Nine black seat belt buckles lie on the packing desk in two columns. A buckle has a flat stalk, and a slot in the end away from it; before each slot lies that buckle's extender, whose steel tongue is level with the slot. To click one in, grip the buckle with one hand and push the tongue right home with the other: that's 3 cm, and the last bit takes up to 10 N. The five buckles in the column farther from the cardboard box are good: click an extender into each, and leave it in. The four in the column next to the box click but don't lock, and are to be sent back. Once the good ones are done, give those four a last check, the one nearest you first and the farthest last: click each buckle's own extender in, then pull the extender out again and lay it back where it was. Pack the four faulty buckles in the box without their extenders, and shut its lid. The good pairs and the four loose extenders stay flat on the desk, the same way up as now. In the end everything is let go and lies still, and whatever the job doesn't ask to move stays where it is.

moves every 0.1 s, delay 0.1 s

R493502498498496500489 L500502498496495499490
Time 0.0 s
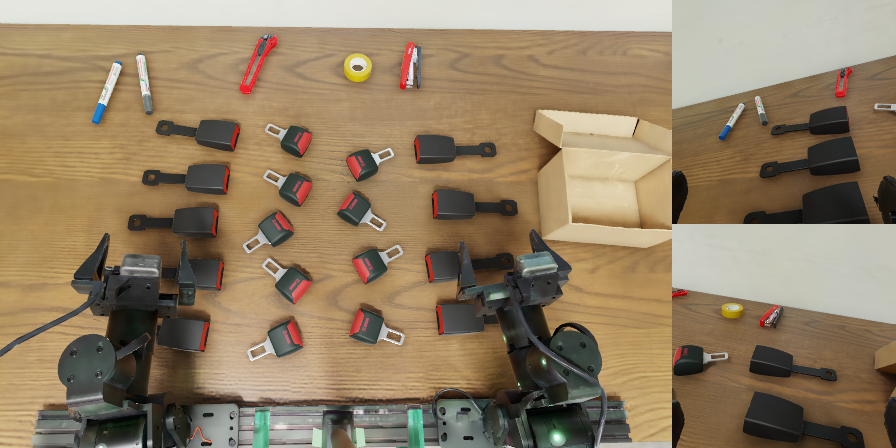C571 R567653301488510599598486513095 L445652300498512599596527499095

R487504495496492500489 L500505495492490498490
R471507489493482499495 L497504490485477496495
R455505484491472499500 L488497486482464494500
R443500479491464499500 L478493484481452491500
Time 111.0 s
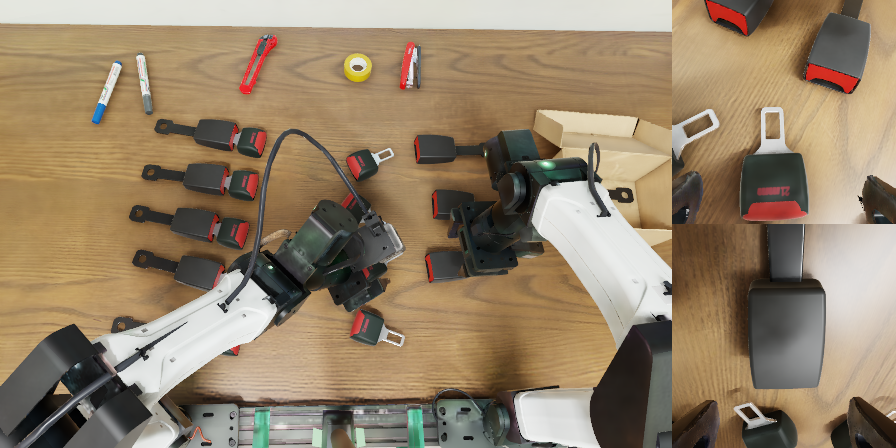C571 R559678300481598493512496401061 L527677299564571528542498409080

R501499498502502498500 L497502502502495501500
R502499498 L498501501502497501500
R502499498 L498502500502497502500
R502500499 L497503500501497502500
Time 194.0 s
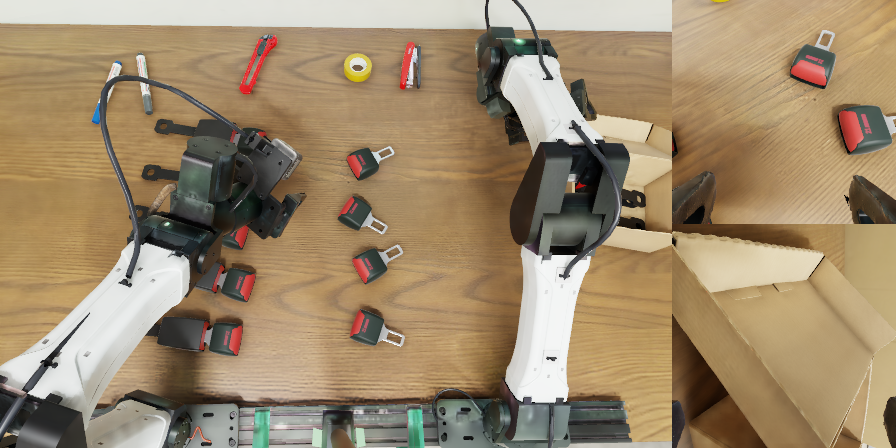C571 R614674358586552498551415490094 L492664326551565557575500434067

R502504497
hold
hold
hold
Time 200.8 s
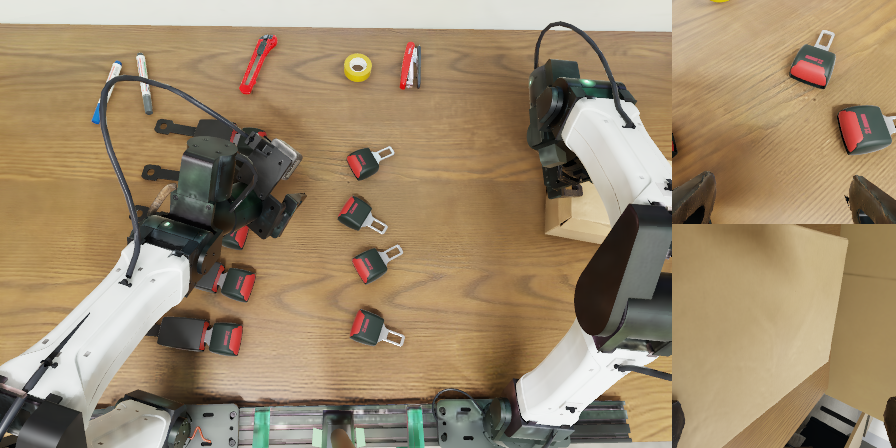C571 R618660324577563492563422497095 L492664326551565557575500434067

R438455505531484517500
R444467501527485514500
R458481498519489510500
R480490501510495504500
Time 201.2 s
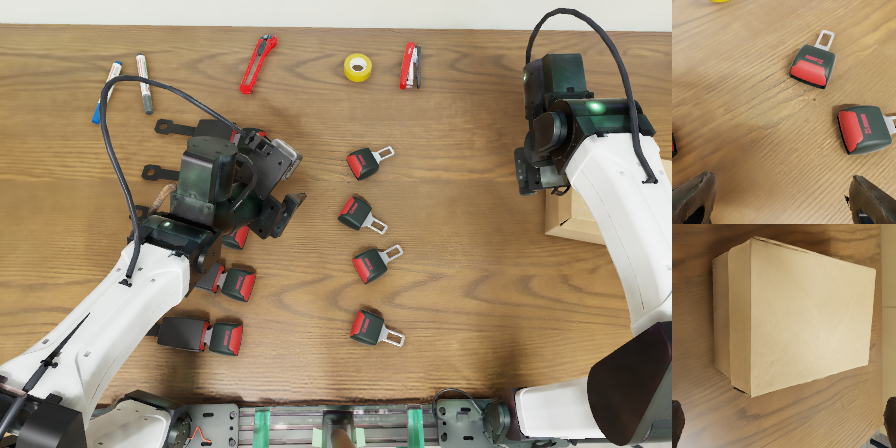C571 R599650324561577521579440489095 L492664326551565557575500434067

R494492502506499499500
R502488504506502496500
R505485504506502495500
R506483505506502494500
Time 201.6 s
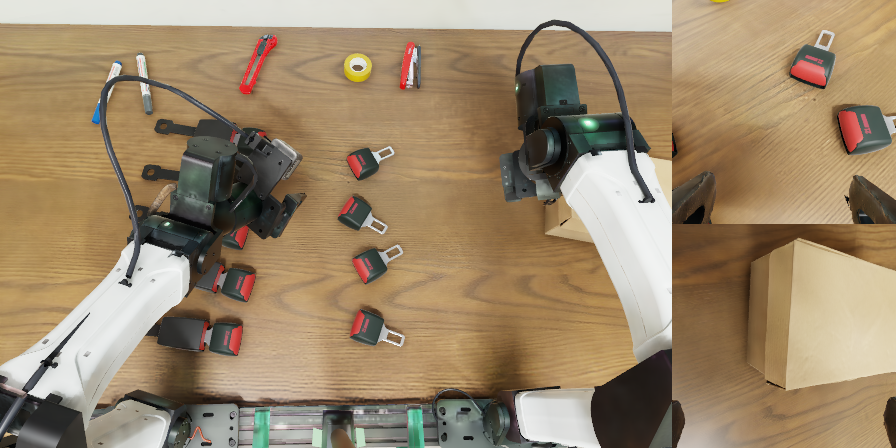C571 R594652323554580525584446492095 L492664326551565557575500434067

R506483505506502494500
R507483504506503494500
R507485503505503494500
R506488503504502495500
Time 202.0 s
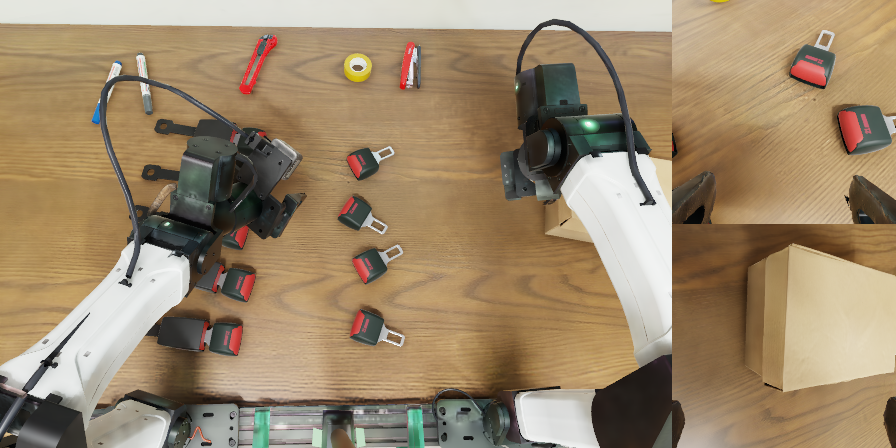C571 R594650323555579526583445490095 L492664326551565557575500434067

R504491504503501497500
R502494503
R500495503
R500497502
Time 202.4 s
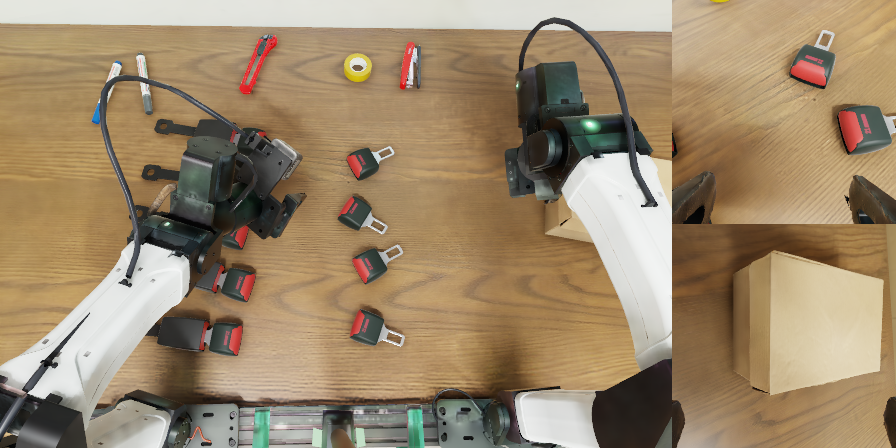C571 R596648324559576528580442487095 L492664326551565557575500434067

hold
hold
hold
hold
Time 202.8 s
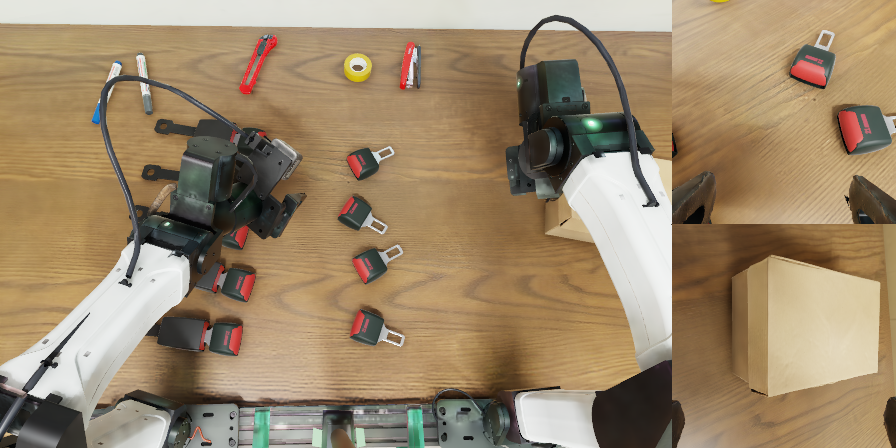C571 R596647324559575528580442487095 L492664326551565557575500434067

hold
hold
hold
hold
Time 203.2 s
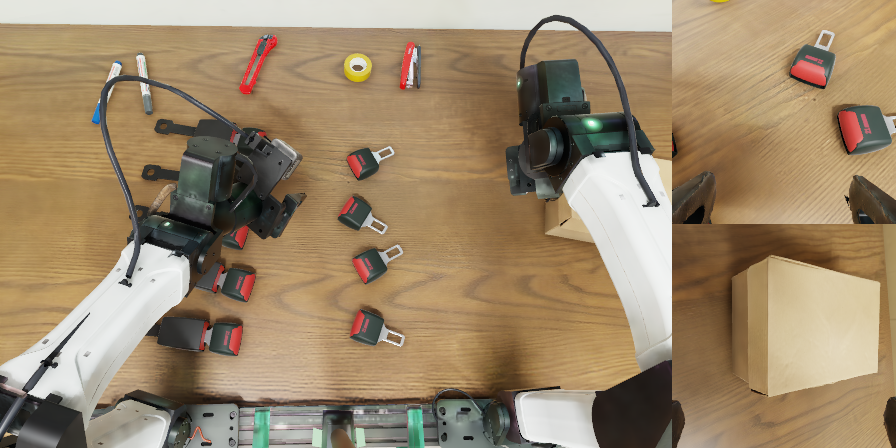C571 R596647324559575528580442487095 L492664326551565557575500434067

hold
hold
hold
hold
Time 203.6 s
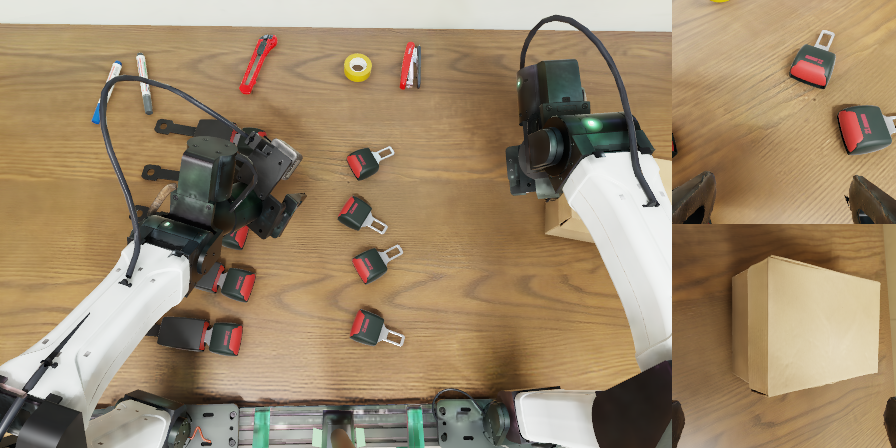C571 R596647324559575528580442487095 L492664326551565557575500434067

hold
hold
hold
hold
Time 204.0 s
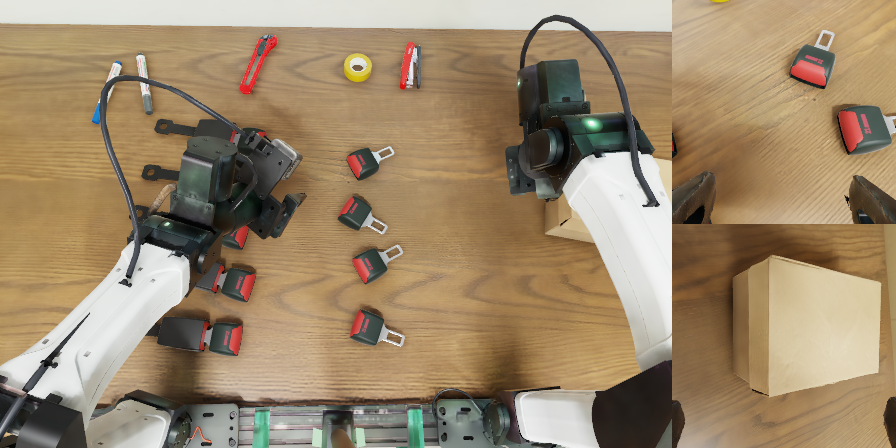C571 R596647324559576528580442487095 L492664326551565557575500434067

done
